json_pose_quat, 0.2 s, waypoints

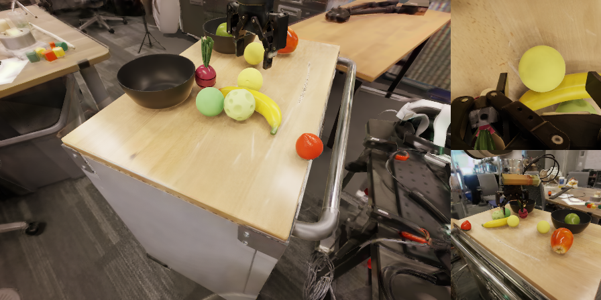R 545 -17 74, -4 2 -100, -89 45 4, 83. Camera 407 443 300, 27 -62 -73, -91 -40 0
{"arm": {"position": [0.545, -0.017, 0.074], "rotation": [0.013, 0.525, -0.851, -0.017], "gripper": 0.083}}

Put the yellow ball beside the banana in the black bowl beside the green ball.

{"arm": {"position": [0.548, -0.016, 0.075], "rotation": [0.002, 0.551, -0.834, -0.002], "gripper": 0.084}}
